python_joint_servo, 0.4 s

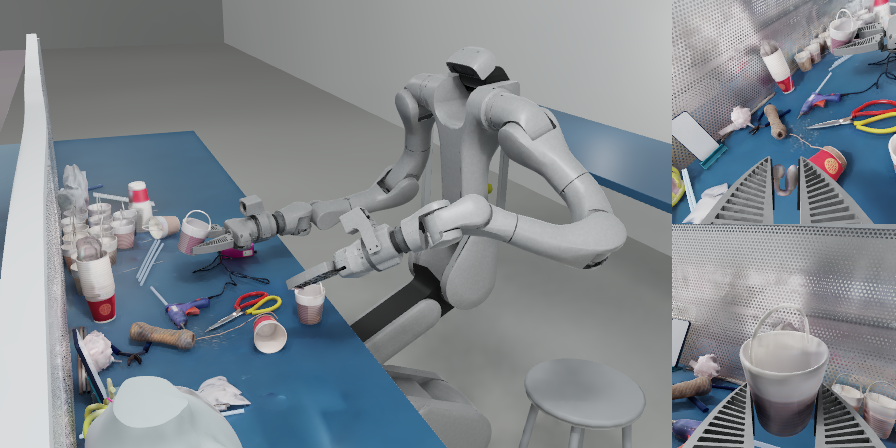R joints -98 -21 -1 -100 11 6 5, 396 -252 141, 98 19 0, 19 -97 17, 66. L joints 106 50 -15 -137 -18 35 -34, 269 167 178, 69 -54 -48, -72 -58 -38, 26. Base. Camera 774 1458 818, -39 -85 -34, -91 42 0
right.servo_j([-1.710, -0.374, -0.018, -1.748, 0.194, 0.101, 0.095])
right.gripper.move(0.066)
left.servo_j([1.856, 0.881, -0.255, -2.391, -0.314, 0.619, -0.586])
left.gripper.move(0.026)
base.move(0.000, 0.000, 0.000)

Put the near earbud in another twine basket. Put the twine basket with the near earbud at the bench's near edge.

right.servo_j([-1.690, -0.422, -0.067, -1.693, 0.175, 0.225, 0.209])
right.gripper.move(0.063)
left.servo_j([1.821, 0.947, -0.254, -2.482, -0.307, 0.683, -0.598])
left.gripper.move(0.023)
